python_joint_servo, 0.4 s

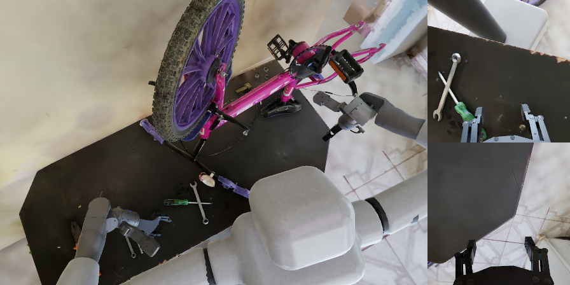R joints 97 80 -123 -115 97 62 -21, 317 -360 82, 11 -4 -99, 46 -88 9, 72. L joints -48 102 87 -108 20 -58 -36, 156 348 72, -22 -49 -84, -53 79 -32, 57. Camera 36 151 1221, 31 -5 -95, -28 -96 -3
right.servo_j([1.697, 1.402, -2.144, -2.009, 1.697, 1.074, -0.365])
right.gripper.move(0.072)
left.servo_j([-0.830, 1.772, 1.522, -1.893, 0.348, -1.006, -0.630])
left.gripper.move(0.057)

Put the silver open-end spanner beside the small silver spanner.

left.servo_j([-0.856, 1.765, 1.541, -1.904, 0.327, -1.003, -0.656])
left.gripper.move(0.056)
